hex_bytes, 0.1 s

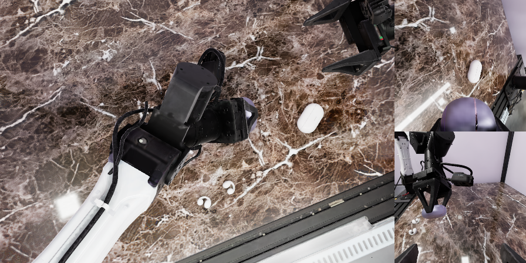R 207 573 261, -96 3 -29, -29 2 96, 84. L 77 623 152, 66 68 32, 74 -67 -12, 48. Camera 757, 0 98 19, 100 0 0

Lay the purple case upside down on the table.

8008008008008008001CE7DC7ED82F89679988F925
